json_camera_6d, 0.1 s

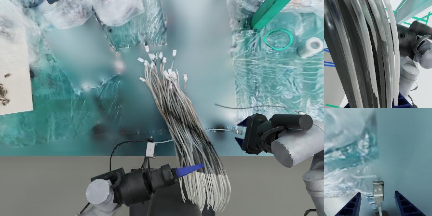R 262 82 830, -14 1 99, -21 98 -4, 42. L 107 163 687, 93 -36 3, -9 -32 -94, 27. Camera 851, -2 -4 -100
{"right": {"position": [0.262, 0.082, 0.830], "rotation": [0.969, 0.209, 0.133, -0.205, 0.978, -0.039], "gripper": 0.042}, "left": {"position": [0.107, 0.163, 0.687], "rotation": [-0.344, -0.879, 0.331, -0.095, -0.318, -0.943], "gripper": 0.027}}

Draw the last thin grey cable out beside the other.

{"right": {"position": [0.262, 0.081, 0.830], "rotation": [0.969, 0.211, 0.132, -0.207, 0.977, -0.042], "gripper": 0.043}, "left": {"position": [0.107, 0.163, 0.687], "rotation": [-0.344, -0.879, 0.331, -0.096, -0.318, -0.943], "gripper": 0.000}}
